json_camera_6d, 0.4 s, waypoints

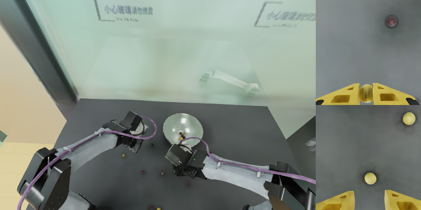R 111 286 763, -4 33 94, 100 0 5, 23. L -106 190 798, 18 39 90, 85 41 -34, 7. Camera 826, 2 -65 -76
{"right": {"position": [0.111, 0.286, 0.763], "rotation": [-0.018, -0.943, 0.333, 0.999, -0.002, 0.046], "gripper": 0.023}, "left": {"position": [-0.106, 0.190, 0.798], "rotation": [0.503, -0.826, 0.255, 0.845, 0.409, -0.344], "gripper": 0.007}}

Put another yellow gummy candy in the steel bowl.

{"right": {"position": [0.113, 0.292, 0.771], "rotation": [-0.009, -0.952, 0.306, 1.000, -0.004, 0.017], "gripper": 0.024}, "left": {"position": [-0.105, 0.175, 0.783], "rotation": [0.517, -0.829, 0.212, 0.831, 0.426, -0.357], "gripper": 0.003}}
